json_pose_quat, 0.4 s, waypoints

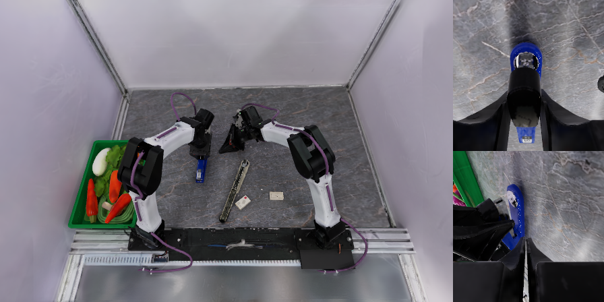R 359 65 52, 7 78 -62, -5 -62 -78, 0. L 336 149 44, 26 -2 -96, -9 -100 -1, 28. Camera -162 16 963, 49 3 -87, 0 -100 -3
{"right": {"position": [0.359, 0.065, 0.052], "rotation": [0.435, -0.899, 0.040, -0.021], "gripper": 0.000}, "left": {"position": [0.336, 0.149, 0.044], "rotation": [0.001, 0.990, -0.047, 0.133], "gripper": 0.028}}

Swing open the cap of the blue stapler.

{"right": {"position": [0.365, 0.084, 0.030], "rotation": [0.438, -0.898, 0.035, -0.029]}, "left": {"position": [0.343, 0.142, 0.041], "rotation": [0.008, 0.988, -0.080, 0.129], "gripper": 0.000}}
